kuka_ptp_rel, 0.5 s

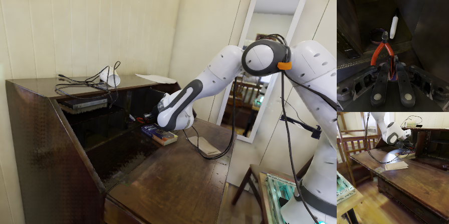R joints -11 45 -1 -107 16 203 -8, 761 -216 57, 72 -27 -64, -35 -94 0, 9. Camera 341 583 428, 32 -89 -32, -91 -39 17

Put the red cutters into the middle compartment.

PTP_REL {A1 -2.43, A2 9.61, A3 0.78, A4 16.29, A5 -3.29, A6 -5.23, A7 0.16}
GRIP(0.5)
